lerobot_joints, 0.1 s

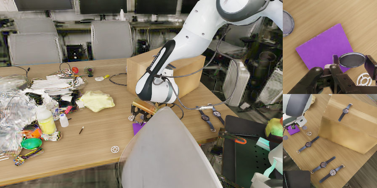R joints -23 54 15 -112 33 180 34, 614 -93 52, 32 15 -94, 93 12 33, 41. Camera 309 544 700, 35 -76 -55, -90 -43 3
{"j1.pos": -23.2, "j2.pos": 53.8, "j3.pos": 15.1, "j4.pos": -111.7, "j5.pos": 32.9, "j6.pos": 180.0, "j7.pos": 34.5, "grip.pos": 50}

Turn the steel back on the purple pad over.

{"j1.pos": -33.1, "j2.pos": 56.1, "j3.pos": 23.2, "j4.pos": -109.4, "j5.pos": 37.8, "j6.pos": 176.1, "j7.pos": 35.5, "grip.pos": 1}
